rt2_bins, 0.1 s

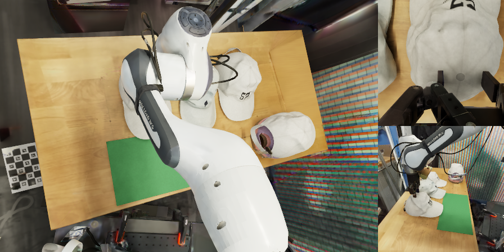R 665 157 134, -1 0 -100, -37 93 0, 50. Camera 383 292 886, 19 -35 -92, 15 -91 38

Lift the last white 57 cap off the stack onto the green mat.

0 128 128 132 128 128 128 103
